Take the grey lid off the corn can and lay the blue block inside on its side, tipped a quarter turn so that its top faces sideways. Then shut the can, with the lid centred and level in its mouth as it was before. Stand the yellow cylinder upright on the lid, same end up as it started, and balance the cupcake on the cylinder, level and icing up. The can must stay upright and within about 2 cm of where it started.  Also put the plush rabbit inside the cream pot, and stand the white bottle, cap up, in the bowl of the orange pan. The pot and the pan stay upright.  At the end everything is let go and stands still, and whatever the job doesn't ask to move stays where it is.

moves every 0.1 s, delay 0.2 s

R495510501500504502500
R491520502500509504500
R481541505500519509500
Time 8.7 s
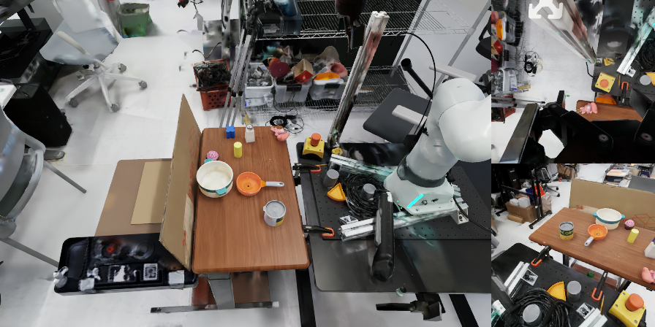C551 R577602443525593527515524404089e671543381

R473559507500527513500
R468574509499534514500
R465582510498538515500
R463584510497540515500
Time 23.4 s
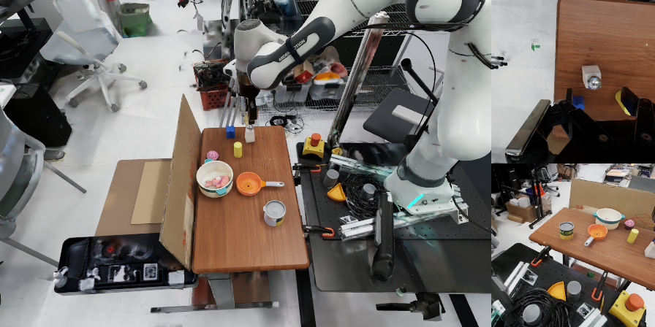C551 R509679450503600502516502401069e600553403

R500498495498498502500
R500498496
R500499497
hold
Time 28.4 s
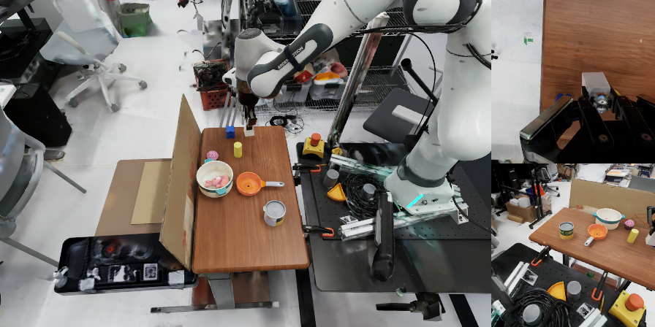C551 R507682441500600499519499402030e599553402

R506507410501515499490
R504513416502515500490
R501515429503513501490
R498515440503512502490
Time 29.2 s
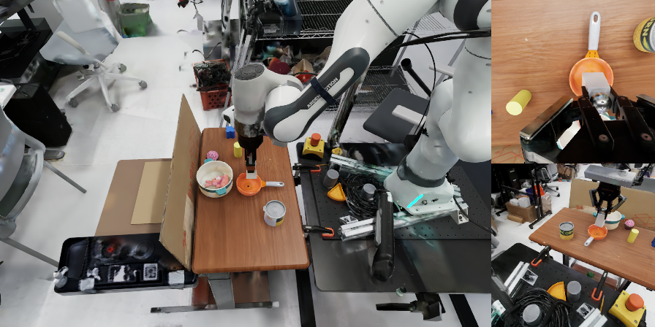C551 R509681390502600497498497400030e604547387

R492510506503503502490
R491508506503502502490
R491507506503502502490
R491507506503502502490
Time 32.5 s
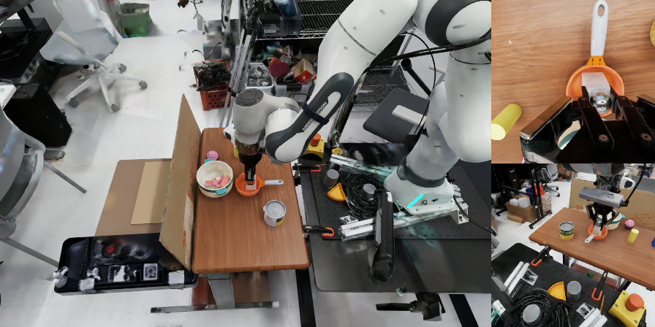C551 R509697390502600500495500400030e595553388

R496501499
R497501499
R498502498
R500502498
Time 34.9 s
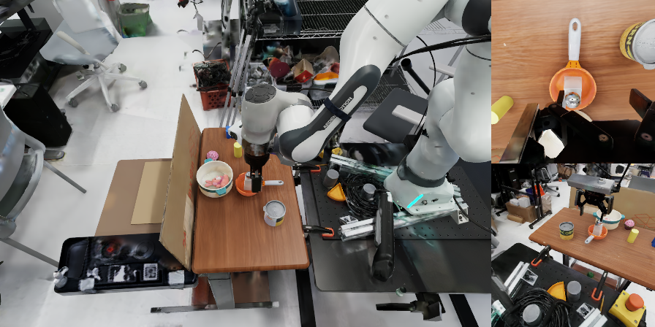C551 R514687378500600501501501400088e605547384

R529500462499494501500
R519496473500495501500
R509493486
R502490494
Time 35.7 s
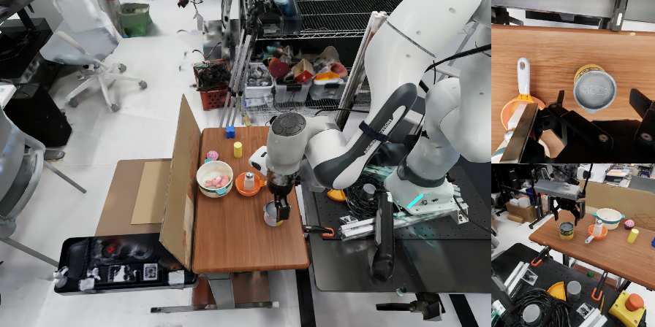C551 R528690359501600500512500401088e610544379

R498491499
R499494500
R501497501
R502499502
R502501502
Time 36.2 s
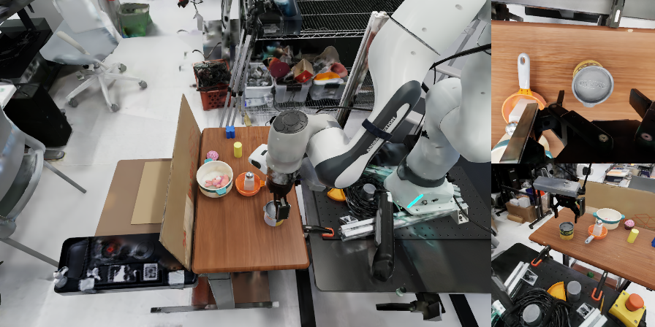C551 R527688359499600500512500401088e612544379

R501501501
hold
hold
hold
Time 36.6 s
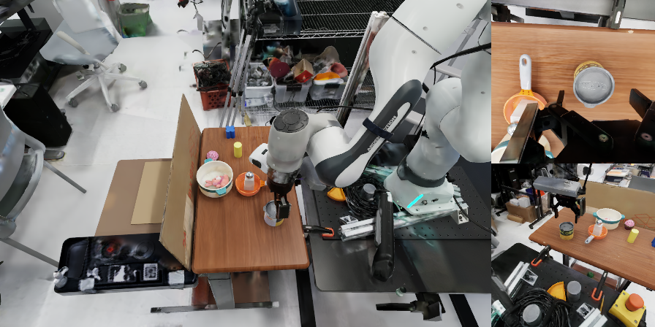C551 R528688359500600500512500401088e612544379

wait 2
R498509500
R498517500
R498523500
R498528499
R496524499
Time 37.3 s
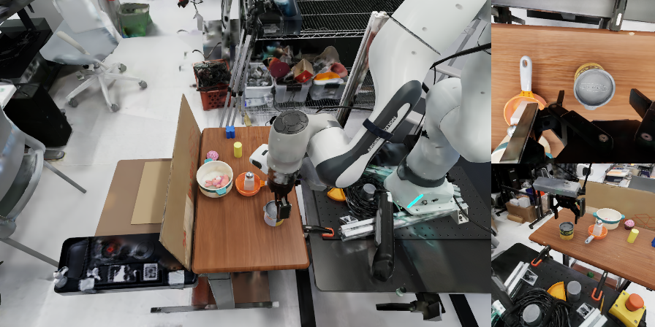C551 R529689360501600501512501401088e612544379

R495518499
R494511500
R493507500
R494505501
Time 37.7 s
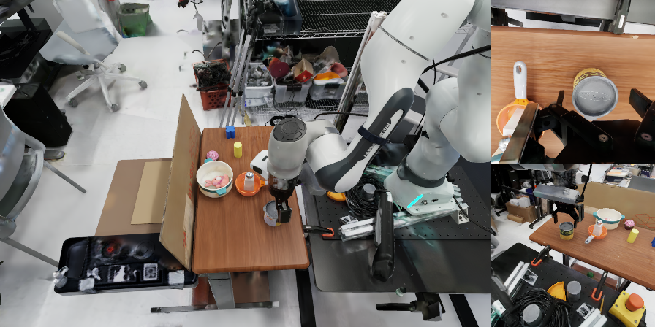C551 R529694359502600501513501401088e608546379

R495504501
R497502500
R498501499
hold
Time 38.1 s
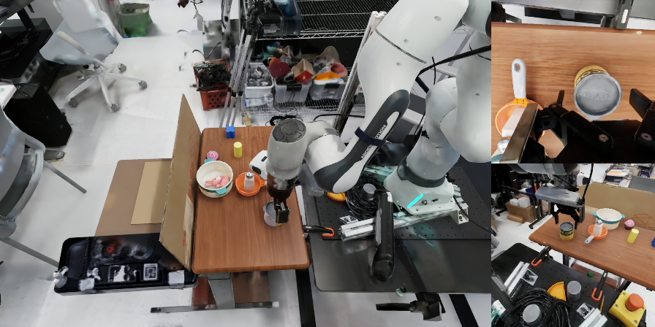C551 R528695360500600500512500401088e606546379

hold
hold
hold
hold
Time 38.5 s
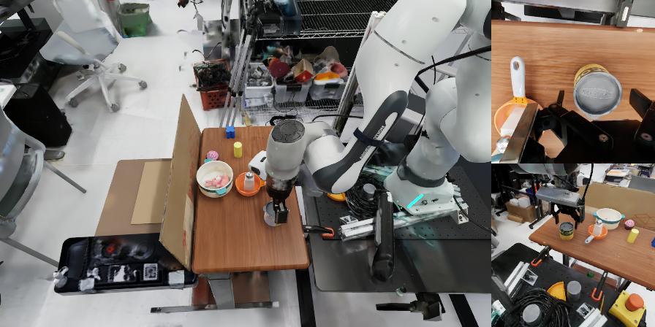C551 R528695359500600500512500401088e606547379

hold
hold
R501499500500500500460
R501499500500500500460
R501499500500500500460
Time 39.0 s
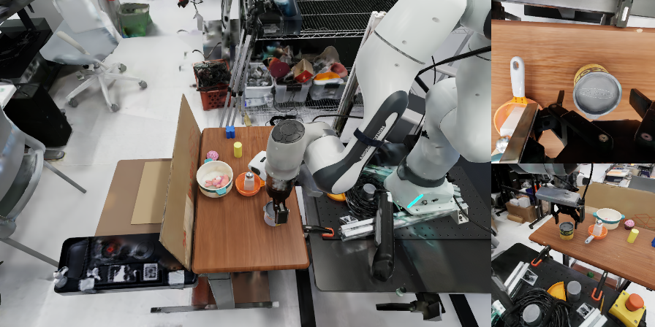C551 R528695359500600500512500401087e606547379

R501500500500500500460
R501500500500500500460
R501500500500500500460
R501492500500500500460
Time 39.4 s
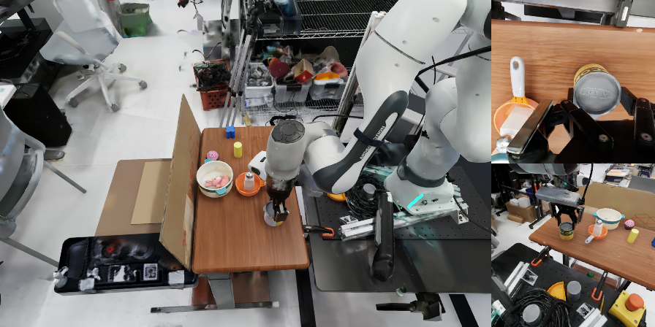C551 R528695359500600500512500401066e606546379

R501484500
R490472501
R479462501
R462459502
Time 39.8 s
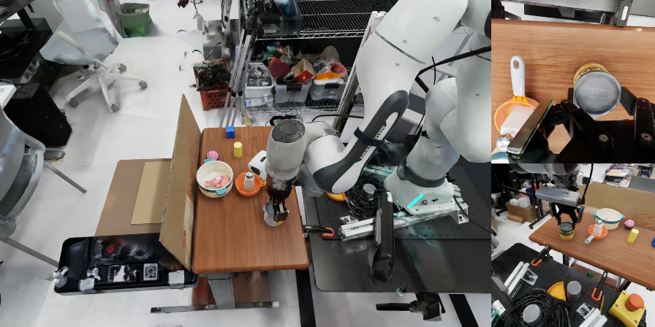C551 R527694359500600500512500401066e606546379

R450461502
R450485502
R453511502498500497490
R469535500498500497490
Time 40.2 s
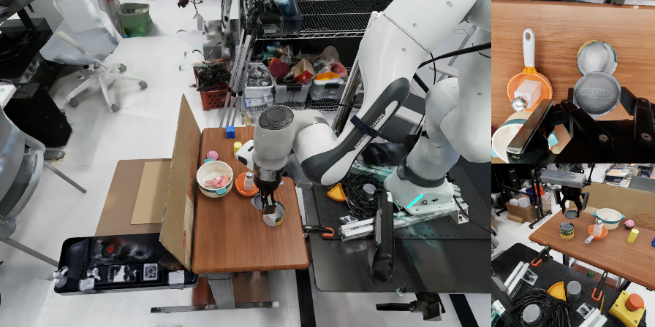C551 R516683360498600502512502401066e607546379

R482549500498499496490
R490552499498499497490
R492549499
R492544499
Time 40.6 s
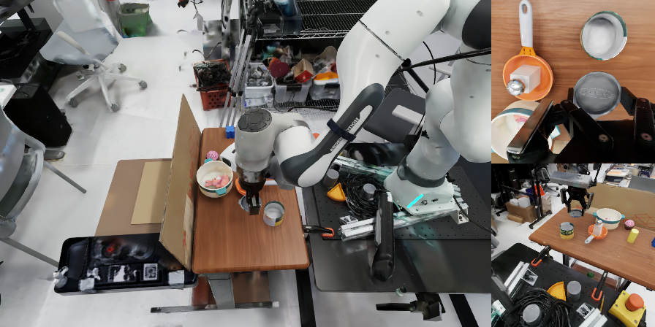C551 R508690361500600501510501401066e599551379

R492540499
R493531499
R493524499
R493514498
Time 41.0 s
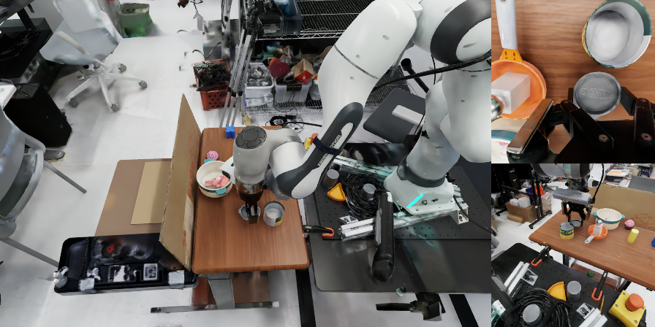C551 R508703361501600500511500401066e590557379

R494506498
R494502499
R495501499
R496501499
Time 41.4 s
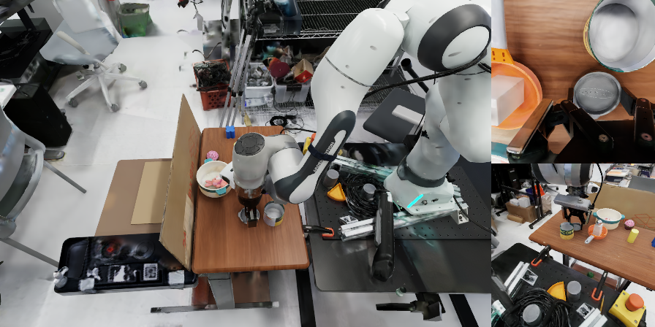C551 R508707361501600500511500401066e587559379

R496501499
R497501499
R498502500
R499501500
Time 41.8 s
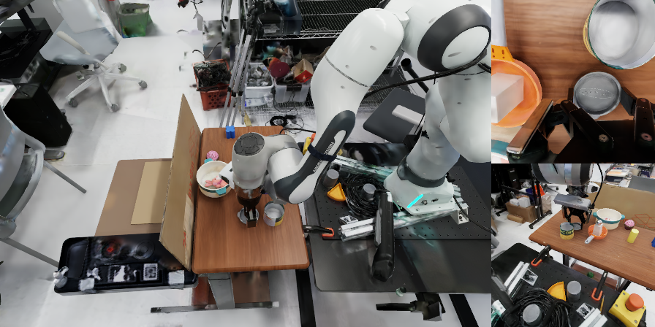C551 R507707360501600500511500401066e587560379

hold
hold
hold
R500500500500500500523
R500500500500500500523
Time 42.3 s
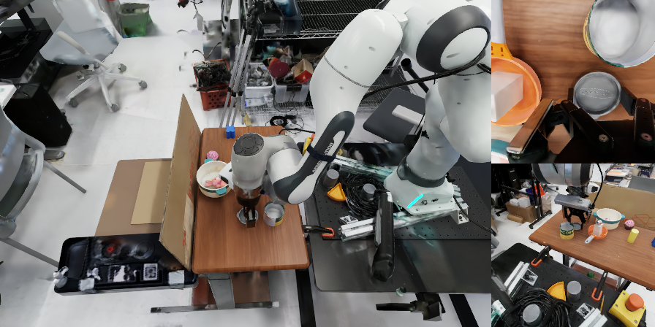C551 R506708360500600500512500401066e587560379

R500488500500500500523
R500477501500500500516
R499453508502504500507
R501431516504508500500
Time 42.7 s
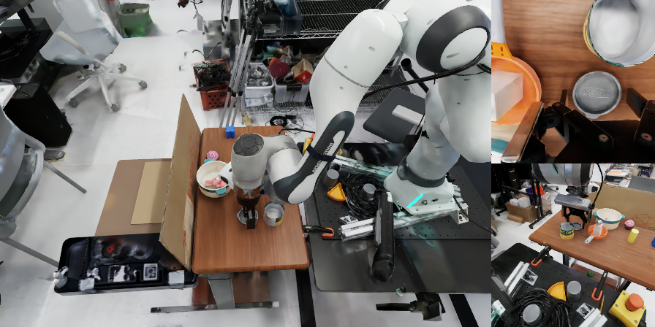C551 R506707360500600500512500401085e587559379

R499422538508520500500
R499422556511530501500
R498441574514539504500
R497461583516545506500
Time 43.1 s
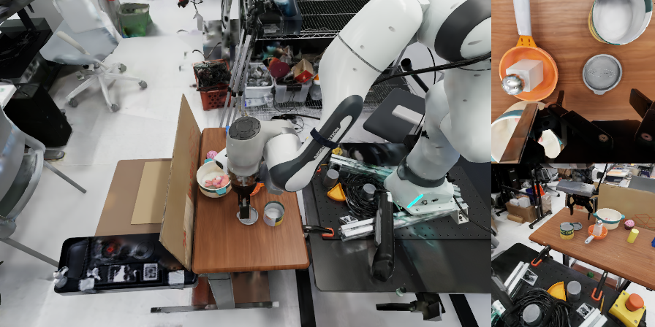C551 R502692366498600504500504400089e593554380

R495484587517548508500
R493499587517550510500
R491509586516549513500
R487515585516549515500
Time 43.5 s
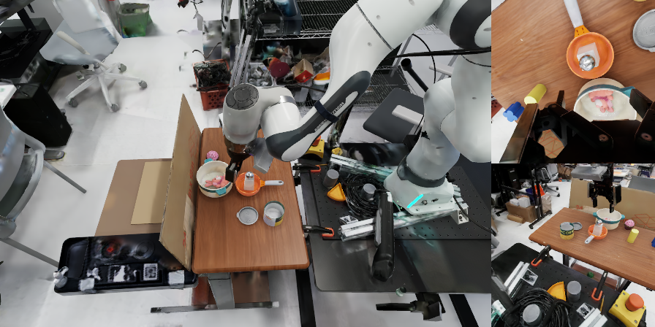C551 R499680393495597522456518412089e599550381

R483519584516547519500
R480521584516546521500
R480521576515541522500
R481519568513536521500
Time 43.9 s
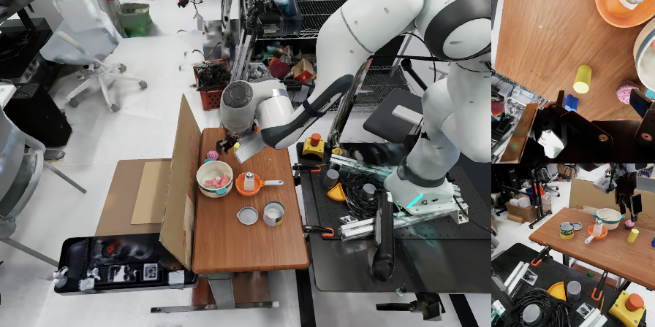C551 R496683420495591541416519448089e593554382

R484515551510527517500
R487511537508520513500
R491506520505512508500
R495503509502507504500
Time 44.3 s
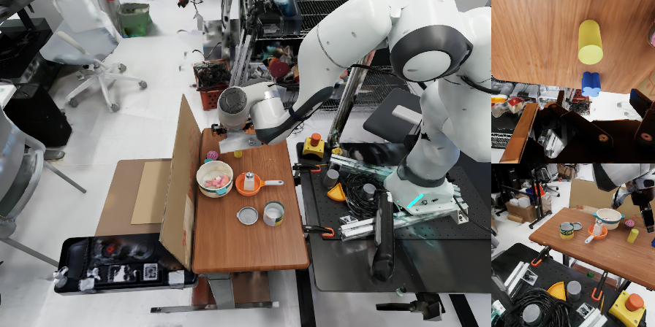C551 R492688441495584554402505483089e585562380

R498501503501503502500
hold
R502500501
R502500501
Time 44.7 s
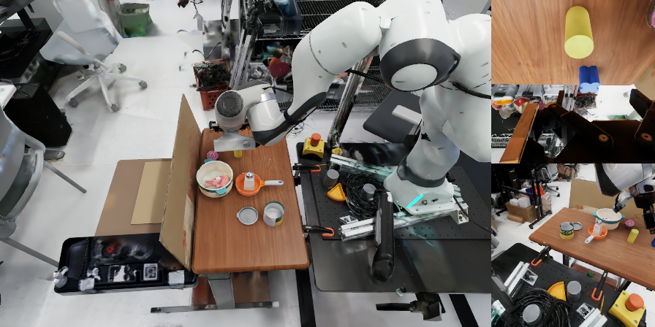C551 R489689444494582557401500489089e582565379

R502500501
R502501501
R502501500
R502501500
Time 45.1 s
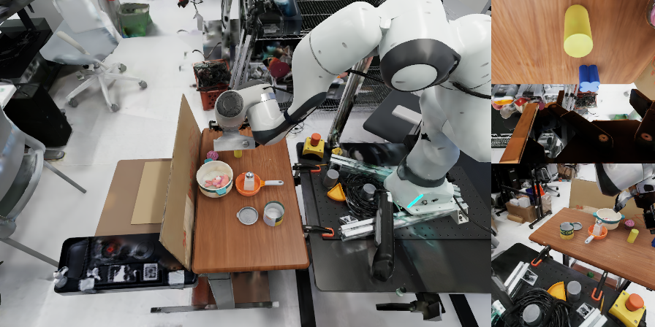C551 R490689445494582558400500490089e581565379

R502501500
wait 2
R501509504
R501519509
R500530514
R498539519
R495536518
R492530516
R490518510
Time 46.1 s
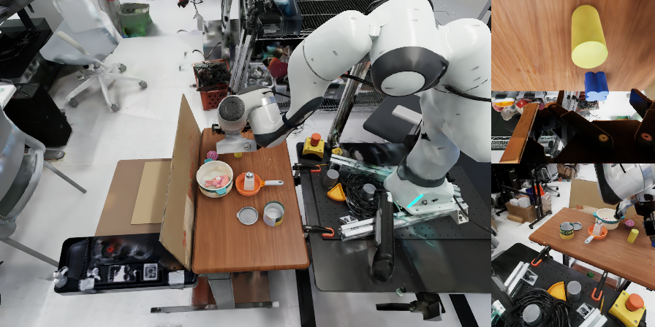C551 R492697448495582557400501491089e579569380

R490508504
R491502501
R492499500
R494499500
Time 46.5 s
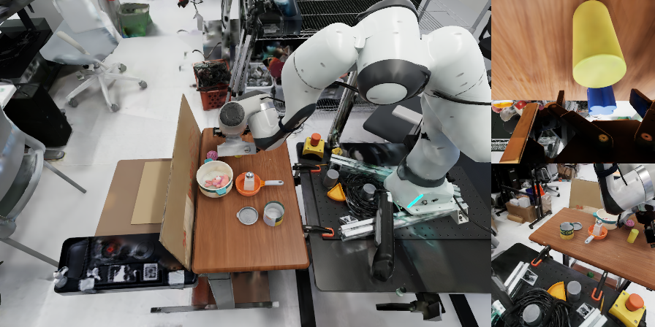C551 R491703451495581558400501491089e575574381

R495500500
R496501500
R497502499
R498502499
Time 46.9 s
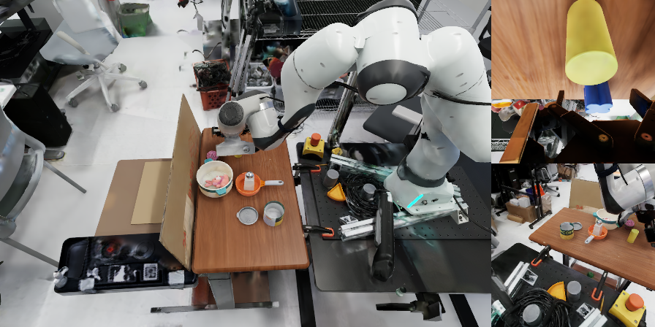C551 R490702451495581558400500490089e575574381

R499502498
R500502498
hold
hold
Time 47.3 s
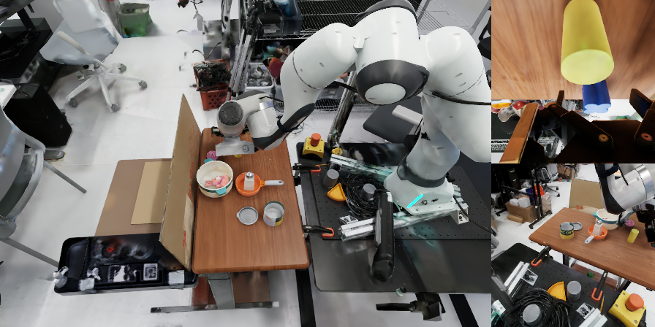C551 R489703451494581558400500490089e575574381

hold
hold
hold
R500500500500500499460
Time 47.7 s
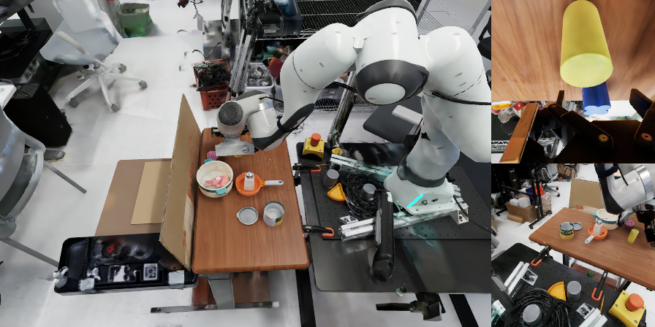C551 R489703451494582557400500491089e574574381

R500499500500500499460
R500500500500500499460
R501500501500500499460
R501500501500500499460
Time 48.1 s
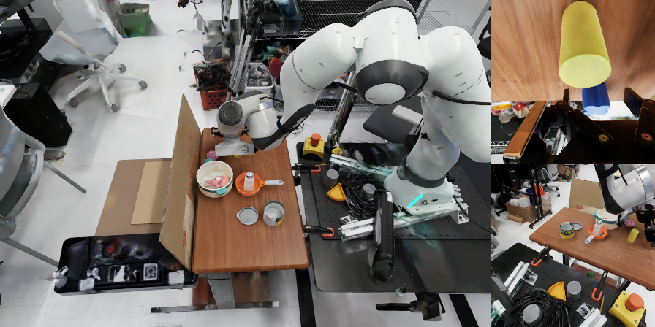C551 R489703451494582557400499491071e574574381

R501499501500500499460
R501499501500500499460
R501499500500500499464
R501487499500500499465
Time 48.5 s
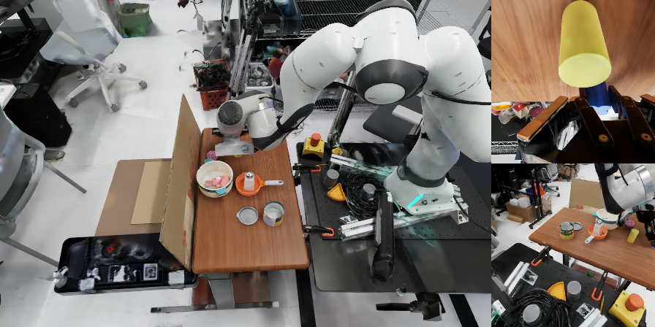C551 R489703451494582557400500491036e574574381

R501476499500500499465
R506454487496498495490
R512434475491497492490
R523428452482494485490
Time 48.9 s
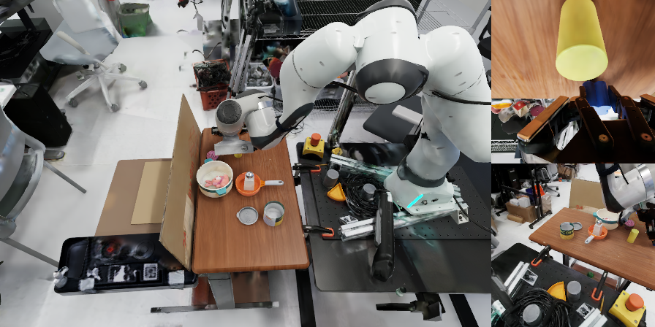C551 R489701451495582557400501490036e576573382

R532428435475491480490
R541442421469487476490
R545456415466485475490
R546472413464484475490
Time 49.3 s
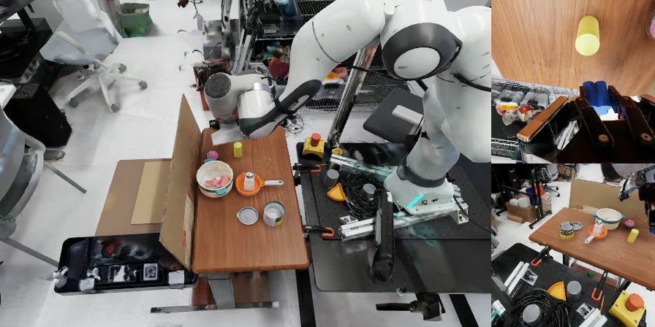C551 R493684438507590542402515484036e584562384

R544482414463484476490
R542488417461484477490
R540489419461485478490
R538489420460486480490
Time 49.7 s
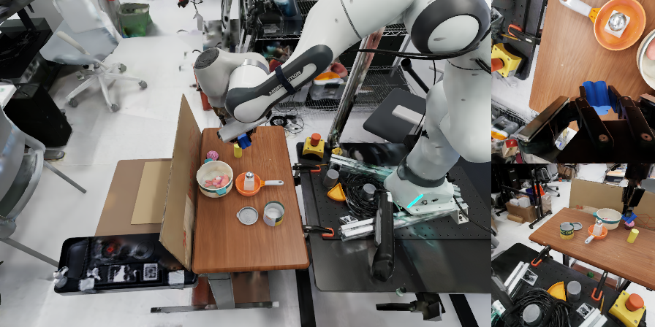C551 R506674410528596507413529459036e592555387

R535491421460487482490
R534499421459488483490
R534506422459489484490
R528523437465492487490
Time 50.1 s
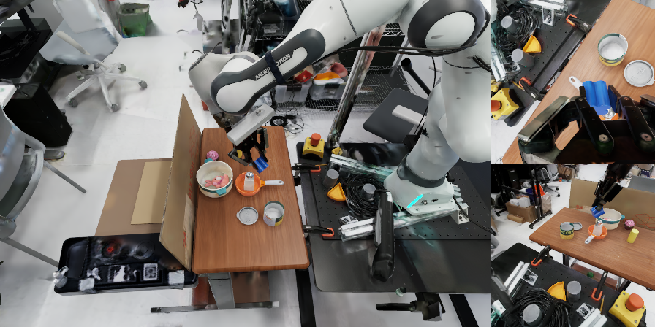C551 R518670382548583472427521435036e590557389

R523538451472494489490
R514541473484497492490
R508538488492499494490
R502524499498500496490
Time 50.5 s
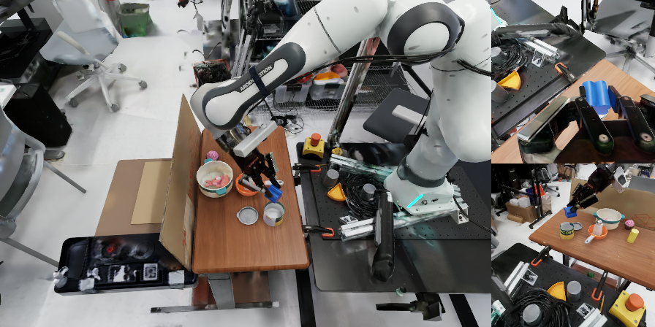C551 R527675361561562450436501423036e583564391

R499512503
R498504505503502499490
R499501505504502499490
R501501505504502499490
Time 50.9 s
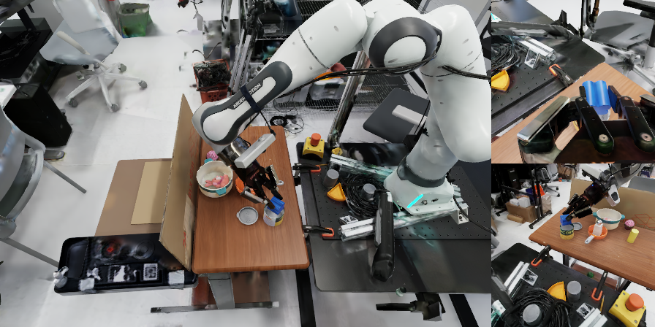C551 R528682358563556447437497422036e578570392

R503501504504501498490
R503502504504501498490
R503502504504501498490
R503502504503501498490
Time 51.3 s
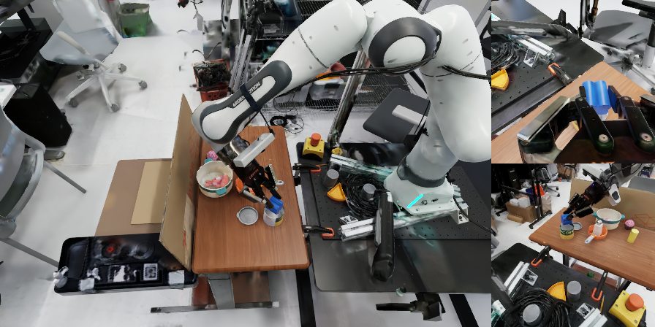C551 R527682358563557446437497423036e578570392

R503502504
R503502504
R503502503
R503501502
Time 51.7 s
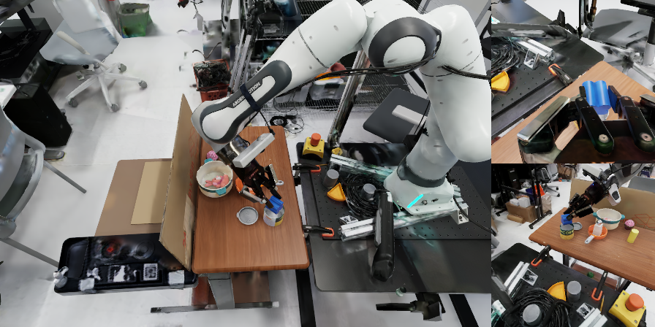C551 R527682358563557446436499424036e578570392

R503501501
hold
hold
hold
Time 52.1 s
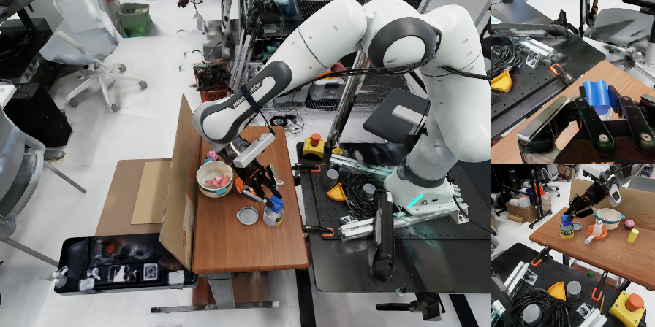C551 R528682359563557447436500423036e578570392

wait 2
R500506500
R499513499
R499519499
R498524499
R498525499
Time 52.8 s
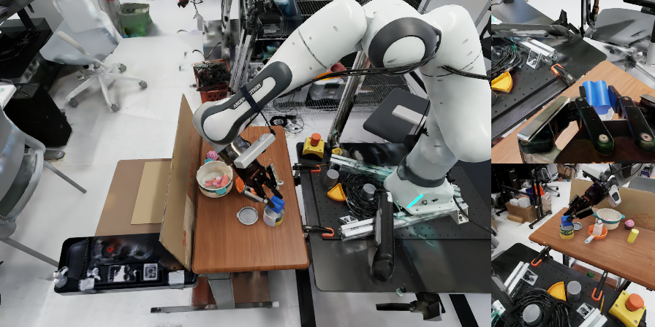C551 R528683359564556447436501423036e578570392

R497523500
R496517500
R496512500
R495508500
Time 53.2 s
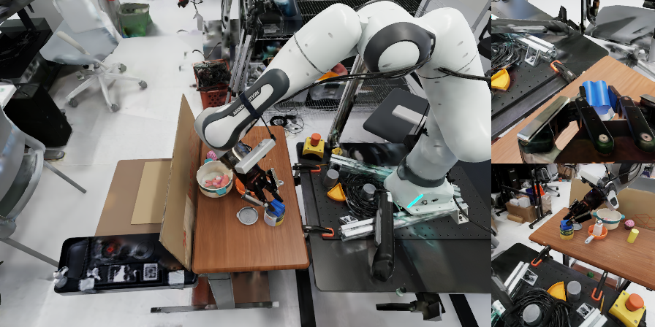C551 R529688359564556447435502424036e576572392

R494506500
R494506500
R494506500
R495506500
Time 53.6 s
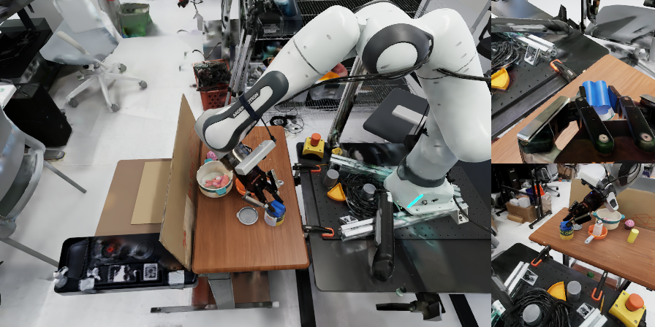C551 R529689359564556447435502424036e576573392

R496505500
R497503500
R498501500
R498500500
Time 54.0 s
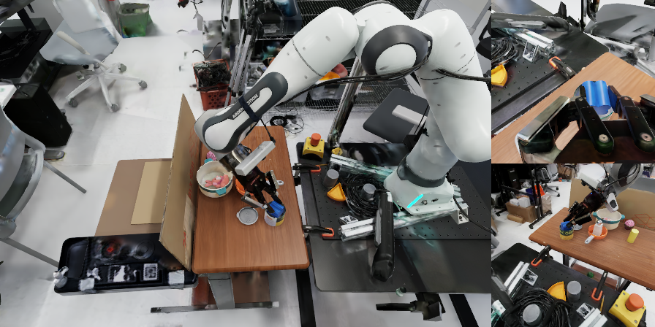C551 R528690359563557448436500423036e576573392

hold
hold
hold
R502499500
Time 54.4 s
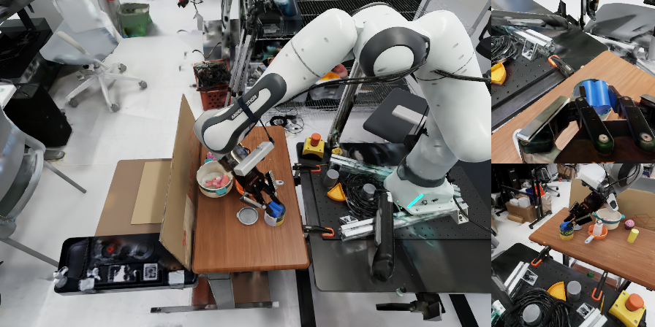C551 R527691359563557447436500423036e575574392

R502499500
R502499500
R502499500
R502499500
R502498500500500500527
R502498500500500500527
R502498500500500500527
R502498500500500500519
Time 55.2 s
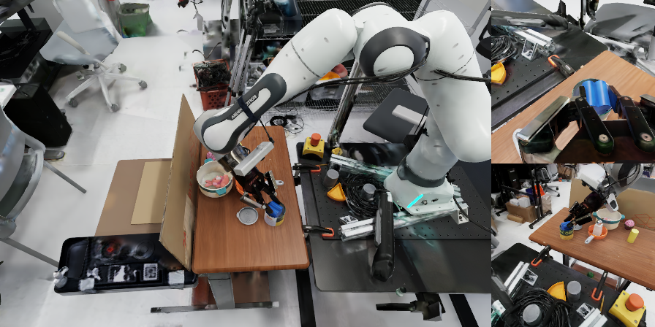C551 R527691359563557447436500423039e575574392

R501487500500500500510
R501476500
R493471501504497511500
R485470501507494521500
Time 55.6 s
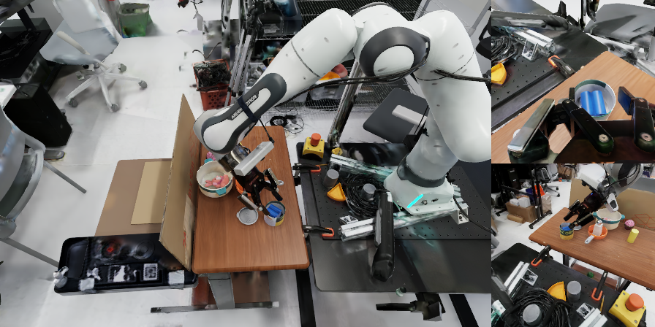C551 R528690359563557448436500423063e576573392

R480484501511489530500
R480498501513486536500
R481511500515483538500
R482520501517481539500
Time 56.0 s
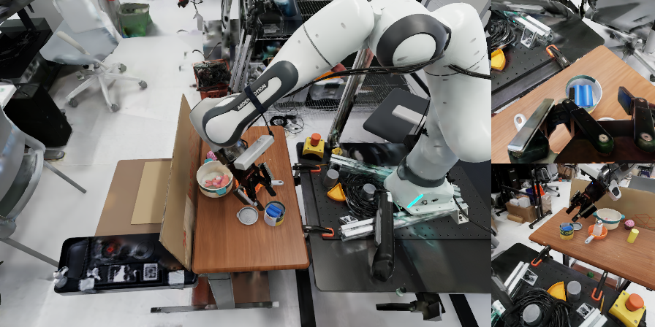C551 R521685359554571455442493419063e581566389

R482523503518480537500
R482522504519479536500
R484520505518481531500
R485518505516483527500
